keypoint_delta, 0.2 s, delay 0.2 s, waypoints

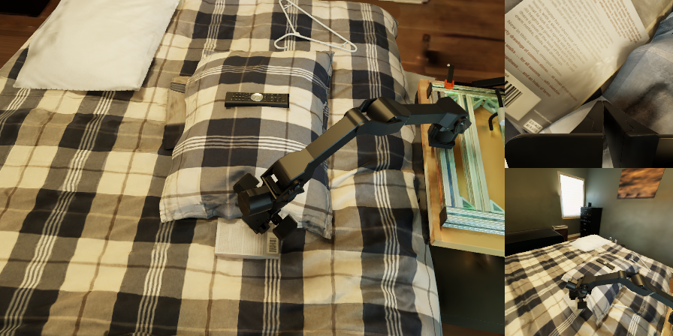R 11 987 577, -34 92 21, -68 -39 62, 0. Camera 1084, 0 80 60, 100 0 0

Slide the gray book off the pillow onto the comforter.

R498504503501500501500500501
